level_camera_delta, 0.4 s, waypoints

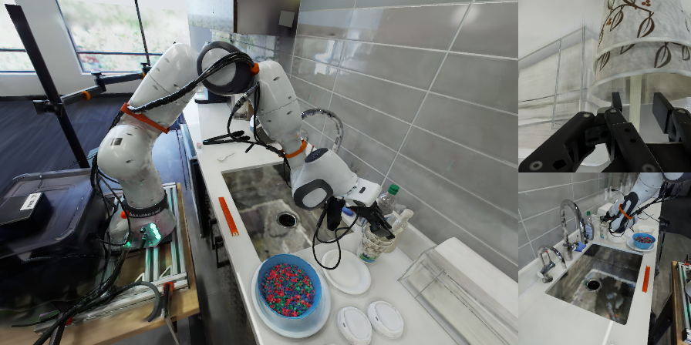R 431 491 434, 75 62 -21, 27 0 96, 36. Camera 634, 4 57 82, 100 -7 0

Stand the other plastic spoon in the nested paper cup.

R417461534508494536499
